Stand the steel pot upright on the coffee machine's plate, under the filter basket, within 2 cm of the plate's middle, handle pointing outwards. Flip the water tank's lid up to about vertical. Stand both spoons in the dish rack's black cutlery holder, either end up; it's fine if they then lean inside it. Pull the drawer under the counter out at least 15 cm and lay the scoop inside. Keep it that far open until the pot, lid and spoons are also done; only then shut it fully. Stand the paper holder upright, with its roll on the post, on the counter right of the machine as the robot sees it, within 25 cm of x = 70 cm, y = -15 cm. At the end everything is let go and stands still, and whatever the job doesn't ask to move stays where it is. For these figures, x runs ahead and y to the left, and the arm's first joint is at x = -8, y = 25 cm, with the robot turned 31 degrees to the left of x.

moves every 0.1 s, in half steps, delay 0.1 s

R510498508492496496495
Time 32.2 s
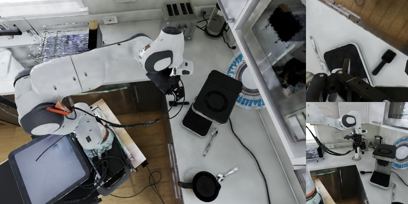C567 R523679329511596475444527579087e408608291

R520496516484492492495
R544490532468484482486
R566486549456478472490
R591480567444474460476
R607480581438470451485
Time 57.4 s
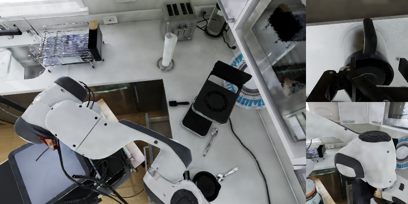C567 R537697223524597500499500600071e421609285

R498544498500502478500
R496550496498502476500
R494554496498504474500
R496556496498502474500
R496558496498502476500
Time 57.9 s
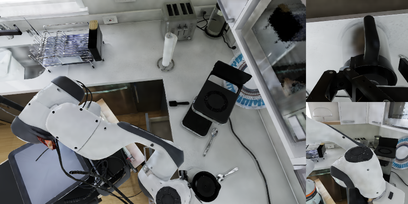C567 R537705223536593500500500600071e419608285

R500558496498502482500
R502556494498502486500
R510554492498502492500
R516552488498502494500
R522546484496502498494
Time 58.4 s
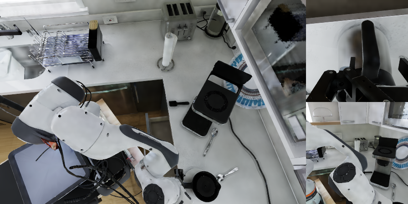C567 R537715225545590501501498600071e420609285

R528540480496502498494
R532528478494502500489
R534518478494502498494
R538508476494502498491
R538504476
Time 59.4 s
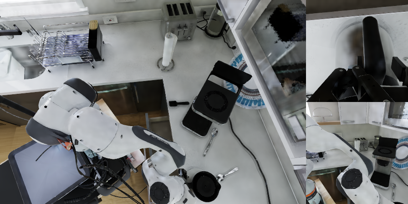C567 R542721225545589500500499600051e428610284

R516502482
R516502482
R516502482
R514502484498502500460
R510504488498502500460
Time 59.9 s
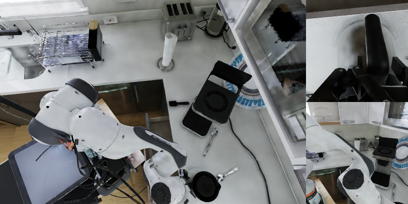C567 R543721224545589500501500600050e430610284

R506504494500502500460
R502502498500500500462
R500498500500500498472
R498498500500500498472
R498498500500500498472
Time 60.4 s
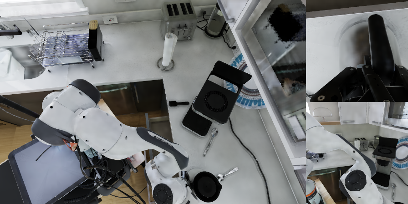C567 R545722223545589499502500600028e432611284

hold
hold
hold
hold
hold
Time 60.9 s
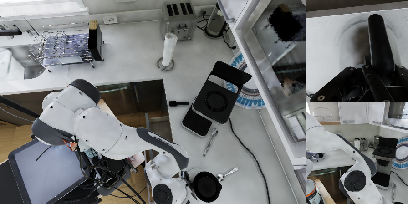C567 R545722222545589499502500600028e432611284

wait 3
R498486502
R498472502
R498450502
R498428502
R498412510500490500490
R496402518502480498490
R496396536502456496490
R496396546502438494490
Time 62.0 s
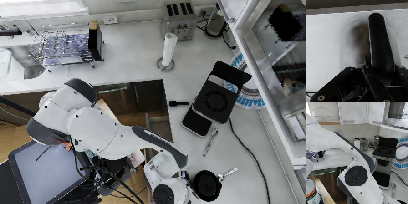C567 R544717224544590501496501600028e428610284

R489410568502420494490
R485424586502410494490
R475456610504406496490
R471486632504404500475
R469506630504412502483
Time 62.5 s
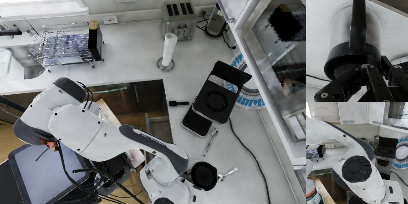C567 R541705237541588523449502586013e421609284

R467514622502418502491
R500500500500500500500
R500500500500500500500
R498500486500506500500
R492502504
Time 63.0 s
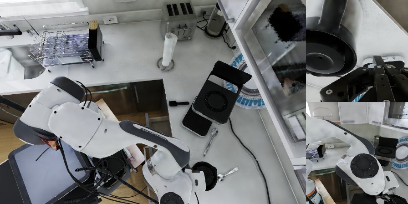C567 R540706248534588532428503569000e420609284

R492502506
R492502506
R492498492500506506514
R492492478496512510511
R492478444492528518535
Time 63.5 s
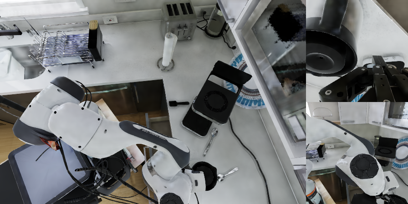C567 R540706248535588532428503569003e420609284

R491464410484540526525
R493454386482548532540
R493452378482552536539
R495464398488544534539
R497478418490534530529
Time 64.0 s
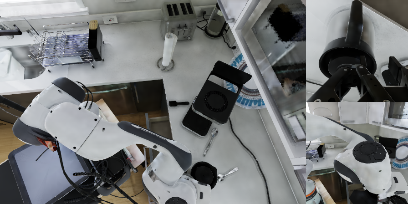C567 R540698234530594518446501584047e421609284

R496494446494522524520
R496504466496514520511
R492506478496508516500
R490504482496506514500
R488502484496504512500
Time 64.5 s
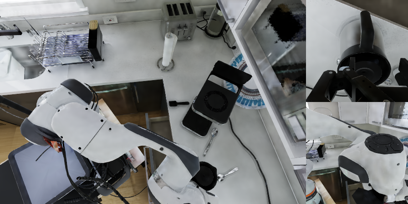C567 R541697227525596513455499589072e426610284

R486500486498504512500
R490500488498504508500
R494500490498502506500
R498502496
hold
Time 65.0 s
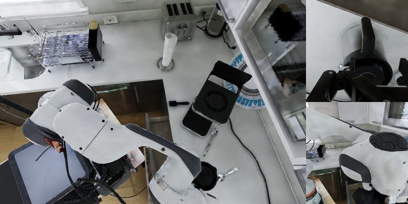C567 R539696225521597512457499590072e427610283

R502502504
hold
hold
hold
hold
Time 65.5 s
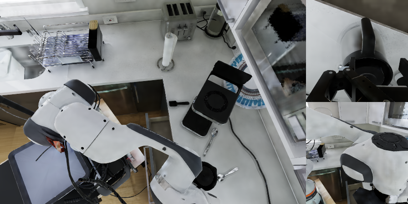C567 R539697225520597512457498590072e428610283

R498512500504500492500
R496524500506500488500
R496544500510500480500
R496560500512500472500
R496568500512500468500
R494572500510500468500
R496570502508500472500
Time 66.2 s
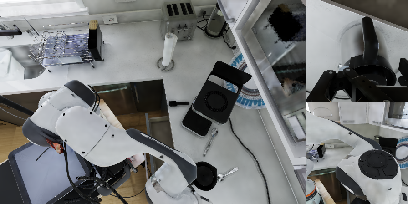C567 R539705224529594517457497590072e427610283

R498570504506500476500
R504568504504500484500
R508568502500502488500
R514558502498502492494
R518550504498502492494
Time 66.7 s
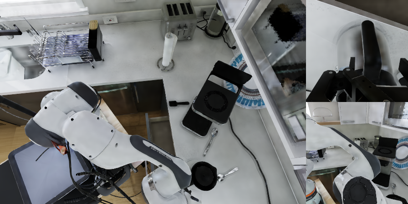C567 R538716225537590521457497590072e430611282

R524534508498500494487
R526522508498500494493
R528512506496500494489
R530504504496500492500
R528502502496502492493
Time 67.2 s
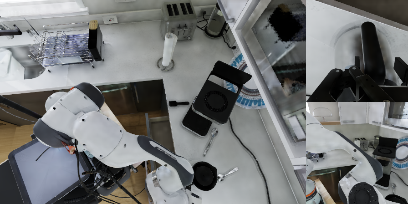C567 R541722228537590522457496590057e434612282

R526502500498502492500
R520502498498502494500
R516502496498502494500
R514502494498502494500
R512502496498502494500
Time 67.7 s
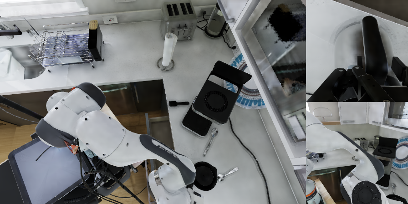C567 R543722228538590522456497590051e435612283

R512502496498502494500
R510502496498502494500
R508502496498500496460
R504504496498500496460
R500502496498500498460
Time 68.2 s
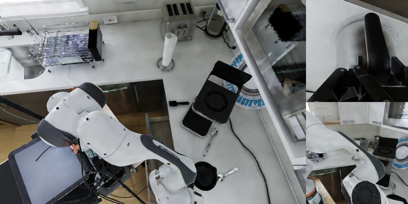C567 R545722228540589521457498590044e436612283

R500502500500500498461
R498500504500500500472
R498500504500500500472
R498500504500500500472
R498500504
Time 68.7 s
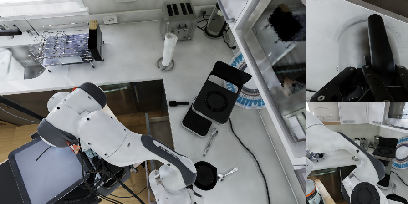C567 R545722227540589520457499590028e436612283

R498500504
R498500504
R498500504
R498500504
R498500504
R496500502
R496500502
R496500502
R496500502
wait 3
R498486502
R498472502
R498450502
R498426500
R498408510500490500490
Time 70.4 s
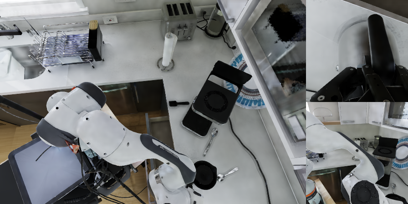C567 R544721228540590520457499590028e435612283

R496392520502482498490
R496390536504468494490
R494392546504460494490
R492408558502454492490
R487424566502452494490
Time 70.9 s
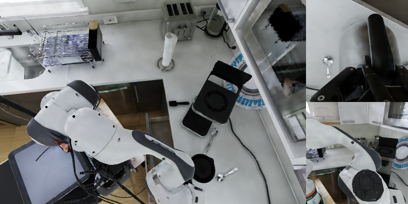C567 R542714234535590525446497584028e430610283

R485442572502452494490
R481454578502454494490
R479462580500456494490
R475466582500458494490
R477464568502464494490
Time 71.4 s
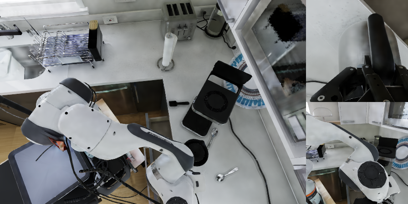C567 R538712250526589536423497564028e425609284

R482462556502472494490
R488458528502482494490
R494454510502490494490
R498452498502494494490
R502450494502496494490
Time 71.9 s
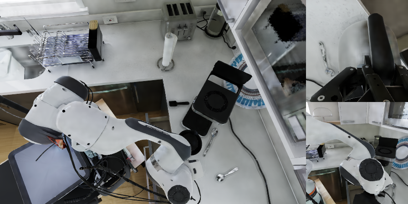C567 R535714259521589540415497553028e423609285

R502450494502496494490
R502450492502498494490
R502454492
R502464490
R504480492
